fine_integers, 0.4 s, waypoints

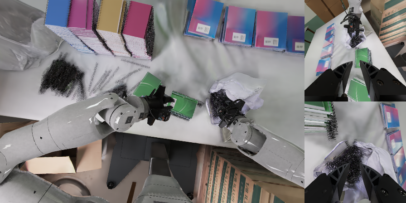R 396 -254 91, 48 5 -88, 82 -38 43, 28. L 361 19 253, 19 -64 -74, -91 16 -37, 30. Camera 333 83 931, 4 1 -100, 14 -99 -1
39592,-25447,9090,23457,15900,6331,2789,36101,1880,25338,16119,-21940,9825,2984

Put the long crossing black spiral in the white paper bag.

38597,-29968,17262,24653,16798,5949,4802,36107,1884,25329,16148,-21926,9834,3068
